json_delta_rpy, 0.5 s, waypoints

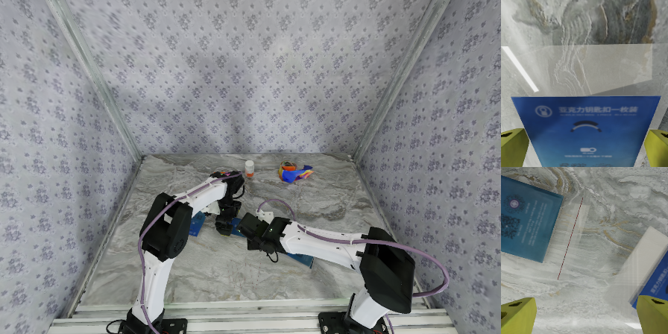R 251 -47 71, 44 -2 -90, 2 -100 3, 68. L 342 76 23, -10 -10 -99, 95 -29 -7, 75. Camera -76 25 811, 68 -3 -73, -3 -100 1

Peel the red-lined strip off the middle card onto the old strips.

{"right": {"position": {"x": 20.5, "y": 20.2, "z": -25.6}, "rotation": {"roll": 1.3, "pitch": -8.5, "yaw": -16.2}, "grip": 0.30}, "left": {"position": {"x": 5.9, "y": -6.2, "z": -10.2}, "rotation": {"roll": -2.3, "pitch": -2.3, "yaw": 2.2}, "grip": 0.69}}
